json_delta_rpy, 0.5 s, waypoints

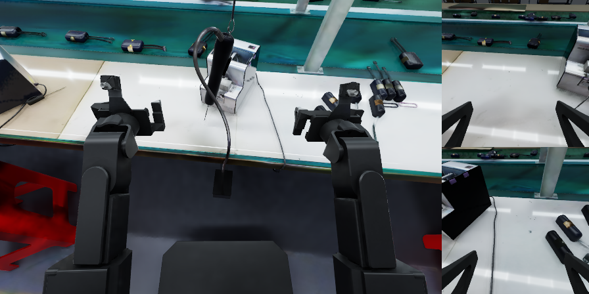R 551 -224 142, 92 0 -39, 0 -100 0, 99. L 559 229 159, 94 1 -35, 1 -100 0, 99. Base. Camera 221 25 533, 50 0 -87, 0 -100 0

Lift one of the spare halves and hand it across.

{"base": {"forward": 16.1, "left": -19.4, "turn_left": 1.6}}
